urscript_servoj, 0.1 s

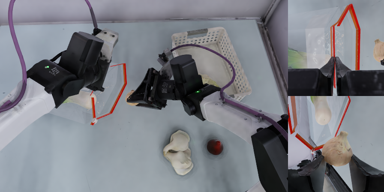R joints 26 99 56 5 -36 51, 327 -11 126, 33 80 -50, 6 -54 -84, 38. L joints -35 95 83 -37 -12 -3, 372 90 192, 65 -20 -73, -41 -91 -12, 1. Camera -8 -25 809, 45 -2 -89, -4 -100 0
servoj([0.4564, 1.7246, 0.9794, 0.0812, -0.6229, 0.8907]) # right
rq_move(140) # right
servoj([-0.6050, 1.6647, 1.4564, -0.6400, -0.2117, -0.0469]) # left
rq_move(252) # left

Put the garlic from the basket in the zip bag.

servoj([0.4583, 1.7391, 1.0319, 0.1641, -0.6256, 0.9089]) # right
rq_move(159) # right
rq_move(255) # left
